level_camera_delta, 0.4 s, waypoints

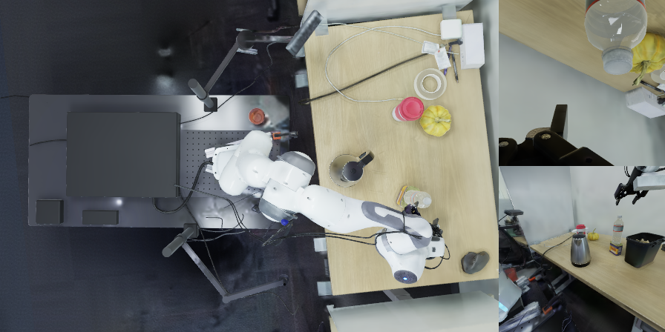R 596 1660 -162, 44 73 52, -76 0 65, 88. Camera 1997, -2 100 0, 100 2 0

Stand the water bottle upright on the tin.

R502502499500500500499
